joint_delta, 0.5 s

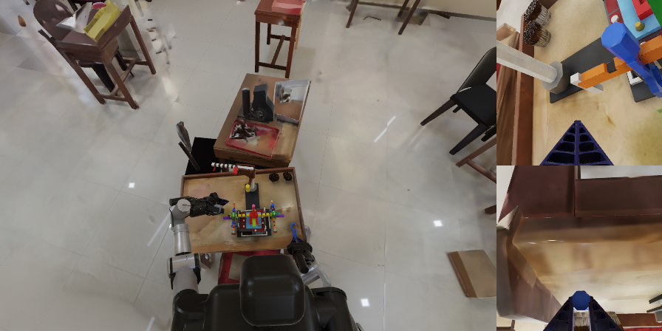R joints 17 -26 22 -125 10 51 124, 325 -226 34, 63 -1 -77, 1 100 -1, 14. L joints -44 22 15 -49 71 77 -136, 527 137 115, 31 -80 -52, -78 10 -62, 0. Camera 51 19 1338, 50 -1 -87, -4 -100 -2

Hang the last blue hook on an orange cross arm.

R505501489458485533480486
